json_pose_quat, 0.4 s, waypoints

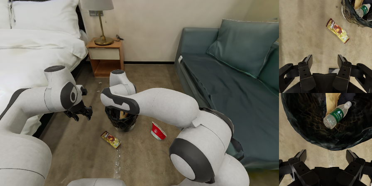R 433 178 325, -7 11 -99, -6 -99 -11, 85. L 326 349 420, 1 0 -100, 8 -100 0, 55. Camera -56 46 980, 73 -3 -68, -2 -100 2
{"right": {"position": [0.433, 0.178, 0.325], "rotation": [0.054, -0.997, 0.026, 0.038], "gripper": 0.085}, "left": {"position": [0.326, 0.349, 0.420], "rotation": [0.001, 0.999, 0.042, 0.003], "gripper": 0.055}}

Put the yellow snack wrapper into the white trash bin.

{"right": {"position": [0.366, 0.170, 0.282], "rotation": [0.092, -0.974, -0.203, -0.046]}, "left": {"rotation": [0.000, 0.999, 0.042, 0.001]}}
